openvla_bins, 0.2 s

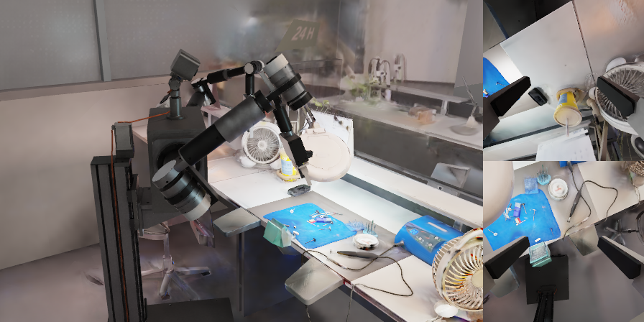R 217 59 1563, 37 89 26, 12 23 -96, 82. L 39 -134 2124, 1 94 35, -15 -34 93, 82. Base. Camera 861, 0 -94 -34

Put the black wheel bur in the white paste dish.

104 114 171 142 132 126 254 128 128 128 128 128 128 253 128 128 128
